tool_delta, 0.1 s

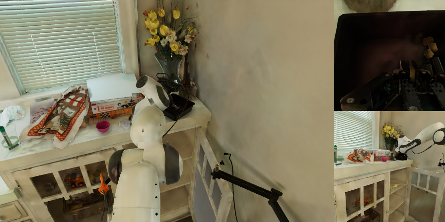R 56 698 1012, 49 74 46, 68 1 -73, 11. Camera 718, 0 58 82, 100 0 0

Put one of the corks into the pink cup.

R504502493500499500489
